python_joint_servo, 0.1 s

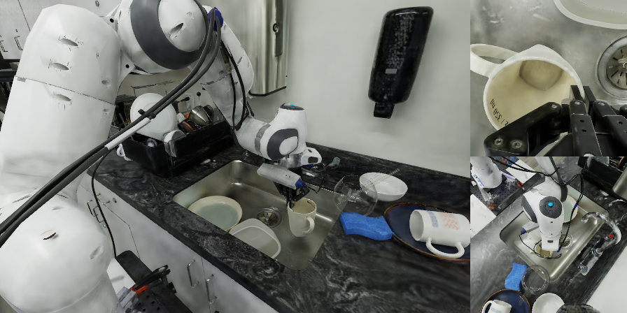R joints 5 29 -11 -116 7 147 -7, 611 -66 -18, 5 -3 -100, 9 100 -3, 6. Camera 4 -368 498, 66 60 -44, 66 -75 -5
arm.servo_j([0.086, 0.514, -0.189, -2.016, 0.126, 2.573, -0.117])
arm.gripper.move(0.006)

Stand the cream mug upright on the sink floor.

arm.servo_j([0.085, 0.518, -0.189, -2.013, 0.126, 2.573, -0.116])
arm.gripper.move(0.000)
